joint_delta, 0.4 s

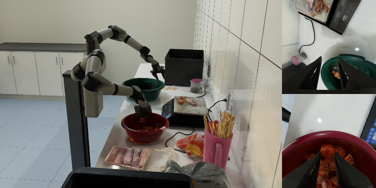R joints -41 72 -61 -128 0 18 -58, 327 -121 81, -11 38 -92, 95 30 1, 38. L joints -98 68 -104 -99 37 28 -29, 428 331 209, 39 -1 -92, -85 -38 -36, 44. Camera 497 -1749 847, -10 93 -34, 99 11 0

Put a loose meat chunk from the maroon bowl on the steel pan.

R436483551503555530426498 L500500500500500500500501
